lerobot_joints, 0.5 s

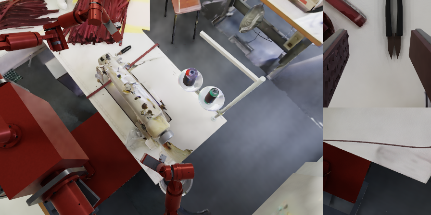R joints 142 -57 -113 -108 77 131 33, 261 -324 130, -8 17 -98, 35 -92 -19, 81. L joints -136 -80 129 -82 -30 107 -32, 533 351 126, 14 2 -99, -9 -100 -3, 41. Camera 293 -331 1153, 16 19 -97, 77 -64 0
{"right_j1.pos": 141.6, "right_j2.pos": -56.6, "right_j3.pos": -113.3, "right_j4.pos": -108.3, "right_j5.pos": 77.2, "right_j6.pos": 131.5, "right_j7.pos": 33.1, "right_grip.pos": 86, "left_j1.pos": -136.0, "left_j2.pos": -79.9, "left_j3.pos": 128.7, "left_j4.pos": -82.1, "left_j5.pos": -30.0, "left_j6.pos": 107.0, "left_j7.pos": -31.7, "left_grip.pos": 44}

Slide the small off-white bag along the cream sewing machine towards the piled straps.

{"right_j1.pos": 134.9, "right_j2.pos": -73.4, "right_j3.pos": -126.6, "right_j4.pos": -117.7, "right_j5.pos": 53.9, "right_j6.pos": 126.0, "right_j7.pos": 55.8, "right_grip.pos": 72, "left_j1.pos": -136.4, "left_j2.pos": -80.1, "left_j3.pos": 128.5, "left_j4.pos": -81.6, "left_j5.pos": -29.9, "left_j6.pos": 106.9, "left_j7.pos": -32.1, "left_grip.pos": 44}
